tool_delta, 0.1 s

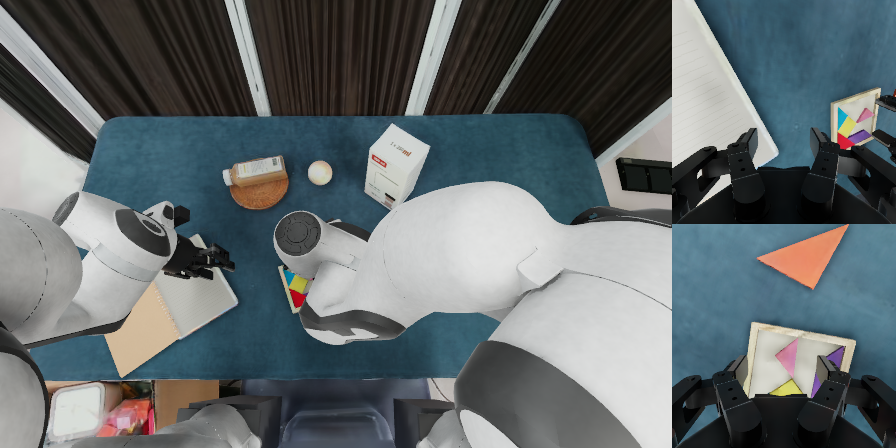R -45 815 239, 3 99 13, 49 10 -86, 69. L -260 780 224, 44 90 -2, 89 -43 19, 54. Camera 856, 0 92 40, 100 0 0

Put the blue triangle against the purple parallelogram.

R494485488497499443501 L500500500500500500501
